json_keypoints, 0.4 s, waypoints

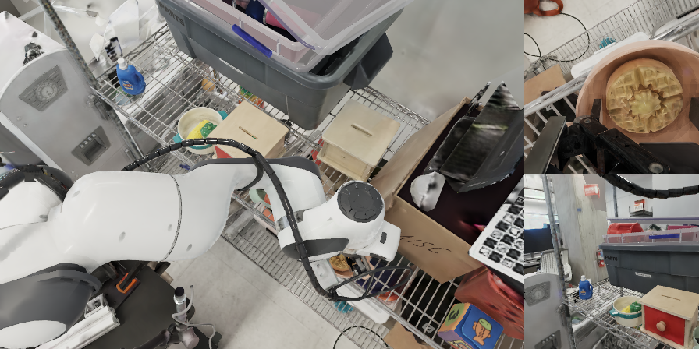R 664 -447 30, 11 -7 -99, 45 89 -2, 82. Camera 365 -455 891, 34 30 -89, 64 -77 -1
{"arm": {"points": [651.1, -438.5, 149.1, 640.9, -492.6, 30.9, 686.6, -401.0, 29.3]}}

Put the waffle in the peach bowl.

{"arm": {"points": [651.5, -436.9, 150.5, 640.7, -490.1, 32.0, 686.1, -398.8, 30.7]}}
